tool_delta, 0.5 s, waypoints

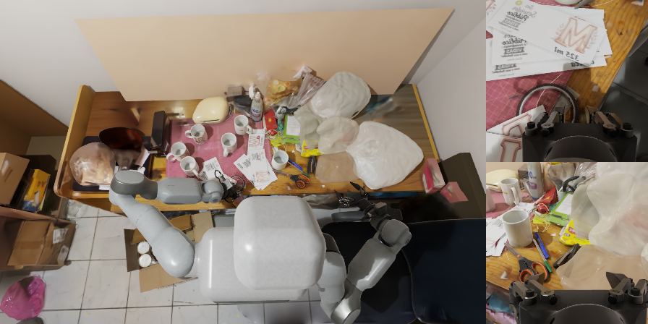R 458 1145 296, -34 59 74, 90 -2 43, 89. L -33 1309 325, 43 86 27, 54 0 -84, 32. Camera 1320, -2 94 35, 100 2 0

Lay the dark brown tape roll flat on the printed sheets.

L500500500500500500468
